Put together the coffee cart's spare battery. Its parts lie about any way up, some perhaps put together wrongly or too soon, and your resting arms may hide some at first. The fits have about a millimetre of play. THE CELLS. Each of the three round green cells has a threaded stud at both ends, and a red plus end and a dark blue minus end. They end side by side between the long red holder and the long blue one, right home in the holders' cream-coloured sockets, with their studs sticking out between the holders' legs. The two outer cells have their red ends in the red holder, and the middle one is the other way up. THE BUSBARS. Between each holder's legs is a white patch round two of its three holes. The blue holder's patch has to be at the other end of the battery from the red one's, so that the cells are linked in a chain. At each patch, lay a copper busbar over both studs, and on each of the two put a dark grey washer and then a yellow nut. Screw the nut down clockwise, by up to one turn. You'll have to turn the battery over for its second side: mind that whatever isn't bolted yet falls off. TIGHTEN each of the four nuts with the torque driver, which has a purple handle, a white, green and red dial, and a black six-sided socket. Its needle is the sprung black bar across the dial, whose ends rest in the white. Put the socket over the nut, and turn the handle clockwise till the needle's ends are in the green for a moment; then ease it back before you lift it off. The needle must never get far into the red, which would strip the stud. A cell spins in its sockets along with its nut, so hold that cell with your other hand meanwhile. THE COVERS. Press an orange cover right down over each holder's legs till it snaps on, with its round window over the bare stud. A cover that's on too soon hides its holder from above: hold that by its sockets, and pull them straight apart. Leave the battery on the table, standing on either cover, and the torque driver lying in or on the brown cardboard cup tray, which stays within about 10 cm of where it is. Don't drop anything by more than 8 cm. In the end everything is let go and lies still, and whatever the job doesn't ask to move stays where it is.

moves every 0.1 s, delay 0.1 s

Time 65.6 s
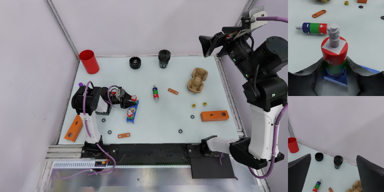C560 R558589366461485591592493539088 L485725374599506514514497401036

L500502498
L499502498
L499502499
hold
hold
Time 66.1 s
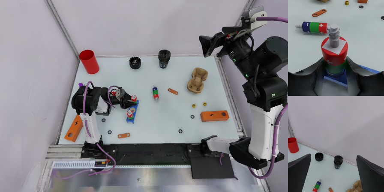C560 R558589366461485591592493539088 L485725374599506515515496401036

L500500499500500500514
L500499499500500500511
L500499500500500500509
hold
hold
